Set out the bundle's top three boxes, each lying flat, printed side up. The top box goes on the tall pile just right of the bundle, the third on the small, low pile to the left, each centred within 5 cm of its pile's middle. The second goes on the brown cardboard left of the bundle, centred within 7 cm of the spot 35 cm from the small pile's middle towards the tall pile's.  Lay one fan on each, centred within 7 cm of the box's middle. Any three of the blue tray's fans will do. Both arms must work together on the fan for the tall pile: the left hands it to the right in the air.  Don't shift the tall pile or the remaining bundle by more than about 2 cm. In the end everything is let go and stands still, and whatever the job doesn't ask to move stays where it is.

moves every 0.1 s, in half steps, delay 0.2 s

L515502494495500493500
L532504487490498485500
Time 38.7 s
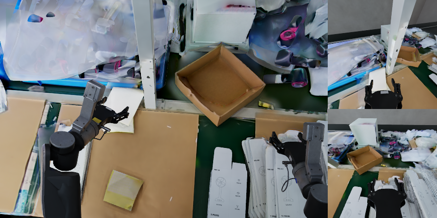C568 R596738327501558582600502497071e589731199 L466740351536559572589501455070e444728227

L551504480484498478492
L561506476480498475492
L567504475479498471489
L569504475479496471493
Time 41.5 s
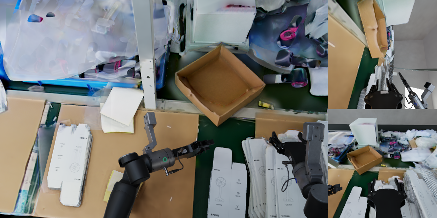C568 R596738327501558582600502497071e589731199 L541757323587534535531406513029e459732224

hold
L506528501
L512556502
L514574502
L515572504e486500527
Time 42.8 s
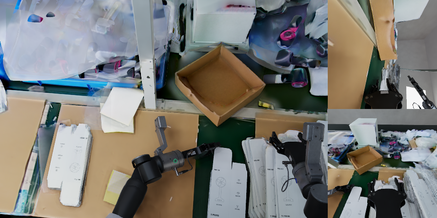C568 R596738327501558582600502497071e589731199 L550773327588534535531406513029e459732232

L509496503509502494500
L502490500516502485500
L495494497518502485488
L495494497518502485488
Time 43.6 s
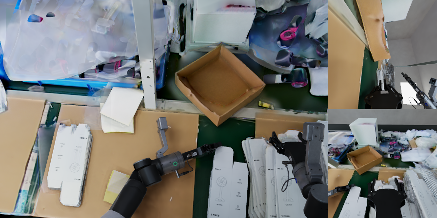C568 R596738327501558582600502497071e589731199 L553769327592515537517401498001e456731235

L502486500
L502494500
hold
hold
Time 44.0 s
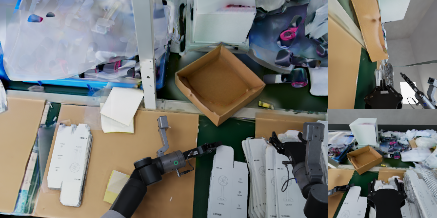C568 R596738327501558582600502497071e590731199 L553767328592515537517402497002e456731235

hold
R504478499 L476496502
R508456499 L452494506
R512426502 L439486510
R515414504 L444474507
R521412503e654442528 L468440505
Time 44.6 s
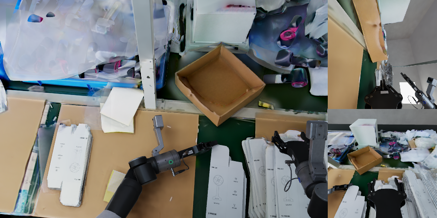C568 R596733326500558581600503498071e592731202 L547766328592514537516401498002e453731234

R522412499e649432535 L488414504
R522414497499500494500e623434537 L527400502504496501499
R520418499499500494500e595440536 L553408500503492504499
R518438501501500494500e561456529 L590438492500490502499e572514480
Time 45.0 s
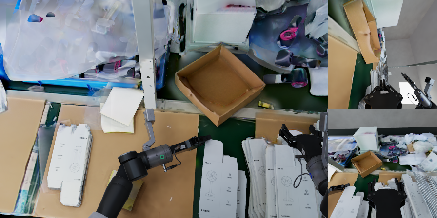C568 R598720326499558582600505498071e610724206 L543754329591516538518402498002e451730231

R513456504 L612472492503486504499e579512487
R506480501 L625490486501486504499
R502488502e532472497 L625492484501488504499
Re543462489 L619496487499488504499
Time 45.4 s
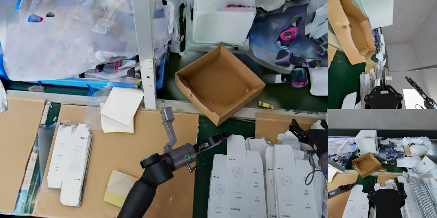C568 R600709326501558582600502498071e622717211 L560745329586520547523403499002e463732228

R504500497 L616498488499488506499e559496525
L596512491499490508499e536496537
Re521478495 L553512492501498506499e509498533
Re535464490 L540522494501498508499
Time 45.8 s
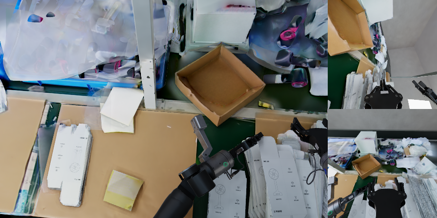C568 R601708326501558582600502498071e627712210 L582745328580524556527404502002e477732230

L530532499500498510499
L529536493498502511499e501496534
Re535456492 L512526498500500510515e482498539
Re545444491 L501524496502502512515
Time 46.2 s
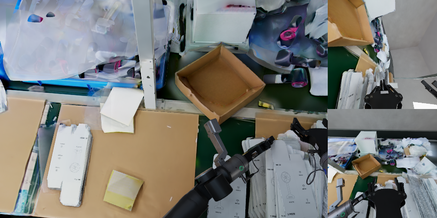C568 R601708326501557582600502498071e630709209 L590750327577528557532405504002e480732234

R504502499 L501512496501502520525
L504504497499500531516
Re525462494 L510490498499500531509e506486562
Re529456493 L514490500499502531500e506482574
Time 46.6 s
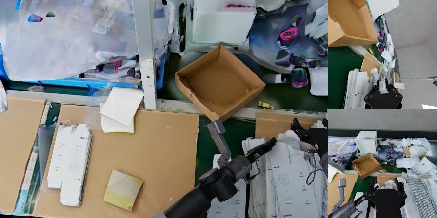C568 R601708326501557582600501498071e634704208 L591755326573539556545411505024e479731241

R504502499 L505496503503504532500
L500494502500502528500
L497492492499500520500e503484542
Re516472497 L492490489502500512500e486488541
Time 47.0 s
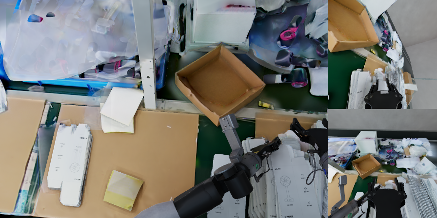C568 R600708326501557582600501498071e637699208 L591755326561557555565425506029e481728252

Re514476498 L489494496503502508500
L494500501
hold
hold
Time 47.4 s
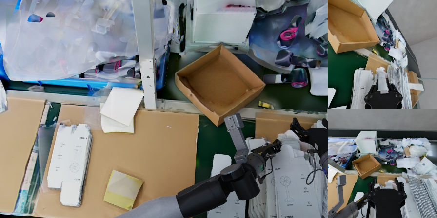C568 R600708326501557582600502498071e639697207 L591753324558560555569428506029e481726256

hold
hold
hold
hold
hold
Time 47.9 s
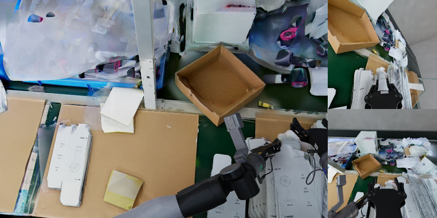C568 R600708326501557582600502498071e639697207 L590753324558560555569428506029e480727256

hold
L477494496499502494500
L452486491496504488500
L422488492494504485500
L409488490493504481500e391508475
L397502490493506479500e379502463
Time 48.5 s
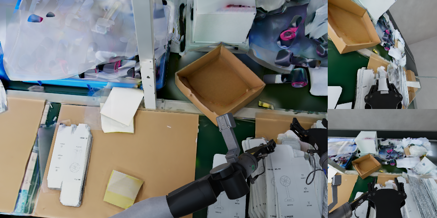C568 R600708326501557582600502498071e639697207 L583751323564557551564424506029e470728254

L393512489492508477500
L391530489490506477500
L395542488490506477500
L405550489491506481500
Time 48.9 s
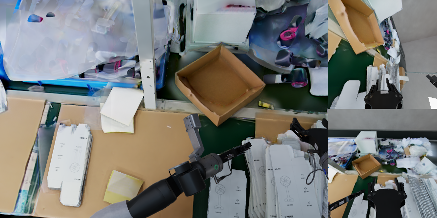C568 R600708326501557582600502498071e639697207 L566752320575549544552415507029e450728248

L411556490491504483500
L426548492492504485500e456482464
L436544494492504489500e469486472
L453530497494500491500
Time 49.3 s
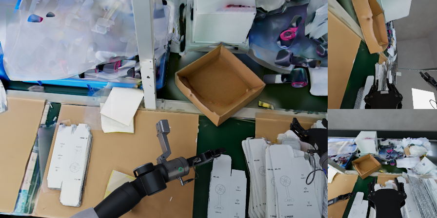C568 R600708326501557582600502498071e639697207 L548760317584539537538408510029e433723240

L463526498497500494500
L481514497
L492506501
hold
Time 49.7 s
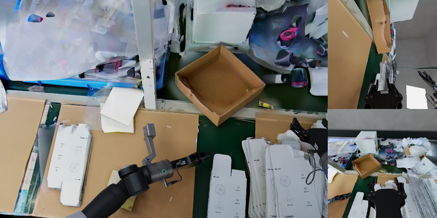C568 R600708326501557582600502498071e639697207 L540765316587534535532406512029e429721237

hold
L507510503
L513522506
L519528507
L521528507
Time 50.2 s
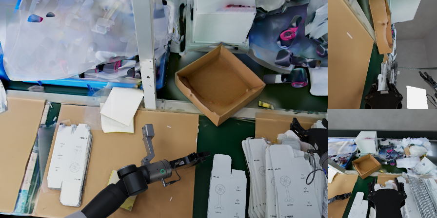C568 R600708326501557582600502498071e639697207 L540767317587534535532406512029e430721237

L526522508
L530516509
L536506512
L537502514
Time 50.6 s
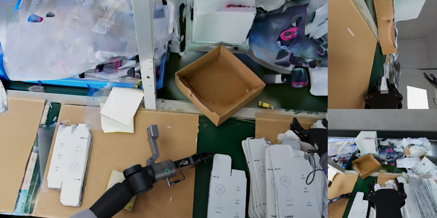C568 R600708326501557582600502498071e639697207 L544773318587535535532406512029e434723239

L524500508
L517500505
L517500505
L513492504507500491500
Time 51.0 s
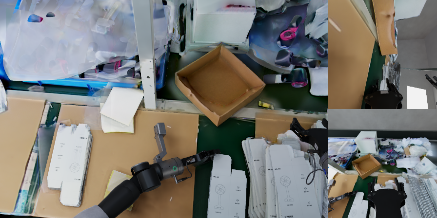C568 R600708326501557582600502498071e639697207 L549773321587534535532406512029e439725241

L504486501516500483500
L499492496518502483487
L501494494518502483487
L502498500511500490475
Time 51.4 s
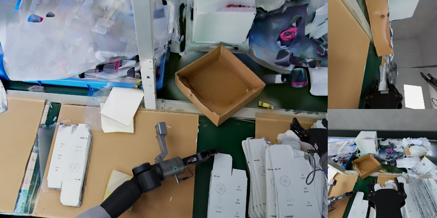C568 R600708326501557582600502498071e639697207 L551771322590524537524403505027e440726241

L506502501505500495482
L508490501504500497493
L506484501
L506486499
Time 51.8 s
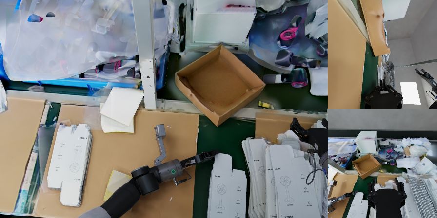C568 R600708326501557582600502498071e639697207 L551770321591515538518402497001e441726241

L500494500
hold
hold
hold
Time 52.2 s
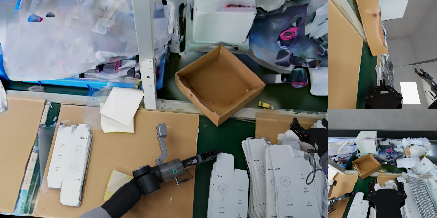C568 R600708326501557582600502498071e639697207 L552768321591515538517402497002e439725241

hold
L472494504
L444488507
L418476519
L409466525
L396476537501492504499
L393492541501488508499e458474480
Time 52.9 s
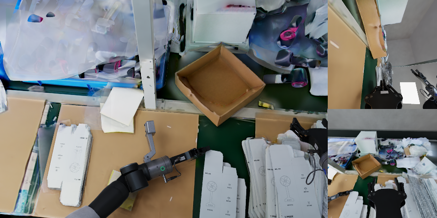C568 R600708326501557582600502498071e639697207 L540765324591515538517402498002e433722240

L393500541502486510499e464478479
L391498544501486508499
L401504538499488508499
L408510535500488510499
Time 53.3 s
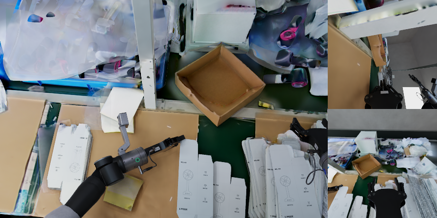C568 R600708326501557582600502498071e639697207 L519762332587519545522402498002e424717238

L429526525500492512499
L445540521500496514499
L464540514500498512499
L477532510499500508499e509508505
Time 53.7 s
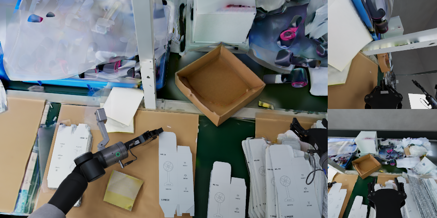C568 R600708326501557582600502498071e639697207 L502766338582525551529404500002e419713237

L490526502499502508515e508508499
L498518498501500508515
L506508497501500518525
L510500496498500529516
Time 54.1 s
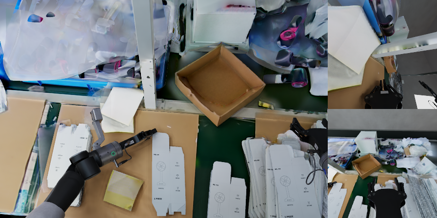C568 R600708326501557582600502498071e639697207 L497772340580531551536407501009e420713238

L510494498501502532509
L508498499501502532500
L506500497501500530500
L505494495502502526500
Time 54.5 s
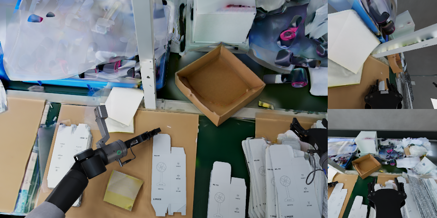C568 R600708326501557582600502498071e639697207 L498774339571548551555416502029e418712238

L497492492501502518500
L489492492500502512500
L491496493501500506500
L497498496
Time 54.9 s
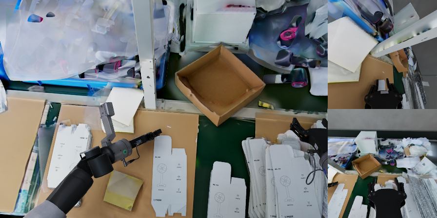C568 R600708326501557582600502498071e639697207 L497773338562560551569428501029e417710238

hold
hold
hold
L495480497497502492500
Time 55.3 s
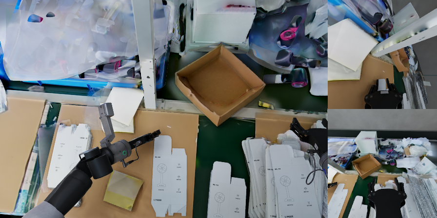C568 R600708326501557582600502498071e639697207 L497773338562560551569428501029e415709238

L493458491494504485500
L515456477493504479500
L544466461490506475500
L574486446488506476500
L591498445490504477500
